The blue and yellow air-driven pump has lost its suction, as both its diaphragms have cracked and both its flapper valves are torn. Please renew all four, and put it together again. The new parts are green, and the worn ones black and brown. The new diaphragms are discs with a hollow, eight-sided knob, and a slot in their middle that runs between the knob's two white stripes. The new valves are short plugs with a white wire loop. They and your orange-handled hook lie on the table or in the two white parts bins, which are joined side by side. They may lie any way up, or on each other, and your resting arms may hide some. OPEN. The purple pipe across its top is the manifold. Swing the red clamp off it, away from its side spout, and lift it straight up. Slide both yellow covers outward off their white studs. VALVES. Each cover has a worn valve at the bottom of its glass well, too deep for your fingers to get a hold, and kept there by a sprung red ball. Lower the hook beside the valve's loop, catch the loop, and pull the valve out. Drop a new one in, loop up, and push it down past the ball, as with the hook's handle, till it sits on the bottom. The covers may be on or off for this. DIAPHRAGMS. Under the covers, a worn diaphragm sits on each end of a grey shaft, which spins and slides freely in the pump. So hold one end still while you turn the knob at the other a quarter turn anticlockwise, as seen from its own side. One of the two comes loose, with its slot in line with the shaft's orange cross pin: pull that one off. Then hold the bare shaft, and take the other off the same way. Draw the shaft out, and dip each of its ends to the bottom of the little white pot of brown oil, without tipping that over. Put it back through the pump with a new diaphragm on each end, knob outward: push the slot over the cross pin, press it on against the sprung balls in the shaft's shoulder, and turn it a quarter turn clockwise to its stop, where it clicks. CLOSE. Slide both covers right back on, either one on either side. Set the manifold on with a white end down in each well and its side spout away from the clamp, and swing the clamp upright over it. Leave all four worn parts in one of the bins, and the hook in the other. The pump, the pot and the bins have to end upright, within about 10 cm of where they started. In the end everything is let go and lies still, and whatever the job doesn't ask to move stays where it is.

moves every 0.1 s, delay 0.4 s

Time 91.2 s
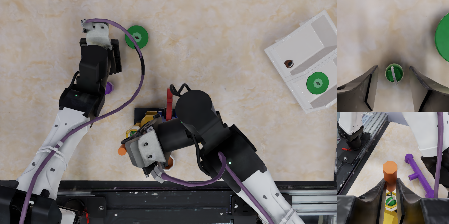C597 R479628216407519468467500594015 L459691275502573568600500496025

R498508499
R498510499
R498512500
R498512501
R498512501
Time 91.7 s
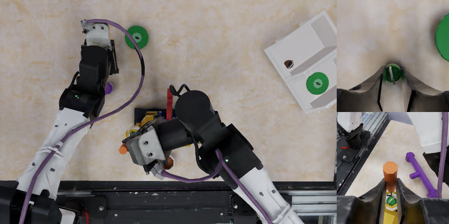C597 R478631215407519468467500594015 L459691275502573568600500496025

R498511501
R499509501
R498508502
R499510502
R499511502
